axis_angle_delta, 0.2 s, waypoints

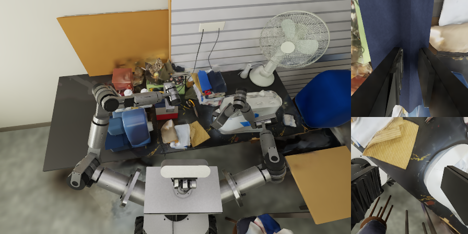R 353 -230 221, 19 13 -97, 78 -63 7, 72. L 452 60 282, 32 4 -95, -94 -11 -32, 17. Camera -157 48 1233, 48 -3 -88, -1 -100 2

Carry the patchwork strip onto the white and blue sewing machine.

right position: 0.9 1.7 0.2; rotation: 0.91 -0.41 0.01 1.6; gripper: 6.4
left position: 0.1 -0.2 2.6; rotation: 0.36 -0.93 -0.03 1.0; gripper: 0.0
